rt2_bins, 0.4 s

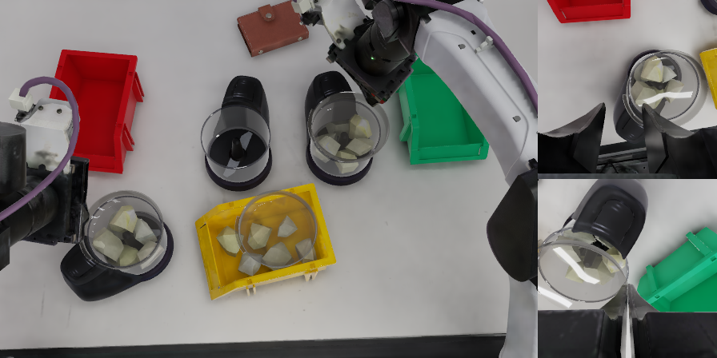R 407 -131 134, 19 20 -96, 76 -65 2, 3. L 230 263 172, 57 -10 -81, -18 -98 0, 40. Camera -1 13 868, 36 0 -93, -1 -100 0

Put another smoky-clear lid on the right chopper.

0 129 129 130 138 119 129 255 128 128 128 128 128 128 136
